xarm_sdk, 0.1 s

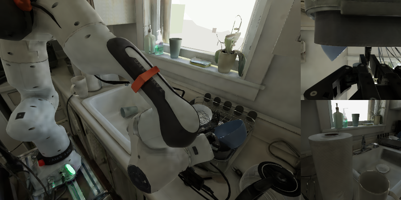R 432 -458 187, 97 -2 -24, 2 100 -1, 10. Camera 4 -594 577, 58 61 -54, 73 -69 -1
arm.set_servo_cartesian([432.5, -458.5, 187.3, -176.7, 76.0, -177.8])
arm.set_gripper_position(103)

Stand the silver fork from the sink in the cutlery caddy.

arm.set_servo_cartesian([431.5, -455.1, 177.2, -177.7, 76.0, -179.0])
arm.set_gripper_position(3)
